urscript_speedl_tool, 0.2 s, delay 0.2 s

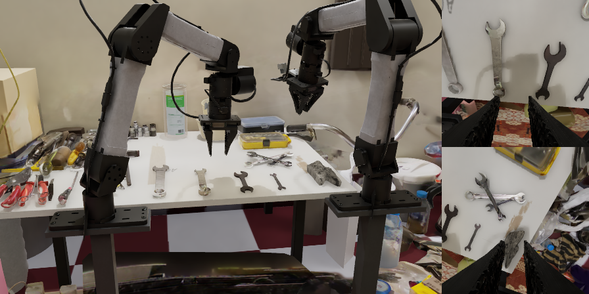R 232 284 1190, -8 97 23, 83 -7 55, 27. L -8 362 1054, -5 100 -3, 99 5 15, 39. Camera 456, 0 32 95, 100 0 0

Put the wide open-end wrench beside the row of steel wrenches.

speedl(in_tool([0.027, -0.053, 0.096, 0.06, -0.12, -0.31]), a=5) # right
rq_move(184) # right
speedl(in_tool([0.021, -0.105, -0.023, 0.00, 0.07, -0.03]), a=5) # left
rq_move(146) # left
